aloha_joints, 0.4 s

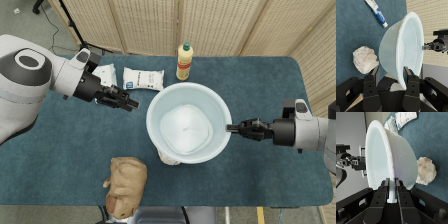R joints 2 -10 -25 -144 60 102 -89, 426 -201 284, 13 89 -43, -7 -42 -90, 10. L joints 0 -2 6 -128 -54 100 -4, 472 111 308, -12 -81 -57, -14 -55 82, 42. Camera 243 -10 852, 37 1 -93, 6 -100 1
[0.007, -0.034, 0.098, -2.238, -0.937, 1.747, -0.068, 0.50, 0.043, -0.168, -0.432, -2.511, 1.041, 1.772, -1.556, 0.11]

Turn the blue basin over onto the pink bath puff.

[0.011, -0.019, 0.103, -2.214, -0.950, 1.710, -0.131, 0.50, 0.046, -0.171, -0.427, -2.518, 1.047, 1.781, -1.556, 0.00]
